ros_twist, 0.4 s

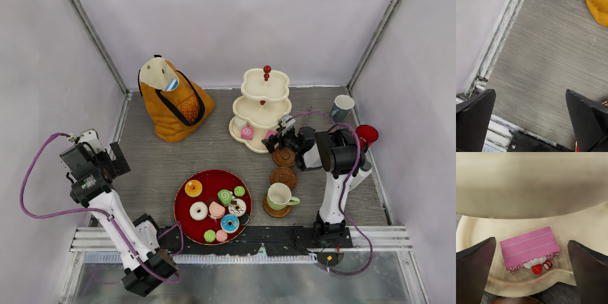R 431 -155 42, 72 66 -22, 67 -74 0, 86. L 179 417 245, 69 33 -64, 42 -91 -1, 86. Camera -185 -6 963, 50 4 -86, 1 -100 -4

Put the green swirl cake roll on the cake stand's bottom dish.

right_twist: {linear: {x: -0.076, y: -0.051, z: 0.062}, angular: {x: -0.02, y: 0.05, z: 0.02}}
right_gripper: {position: 0.086}
left_twist: {linear: {x: 0.000, y: 0.000, z: 0.000}, angular: {x: 0.00, y: 0.00, z: 0.00}}
left_gripper: {position: 0.086}
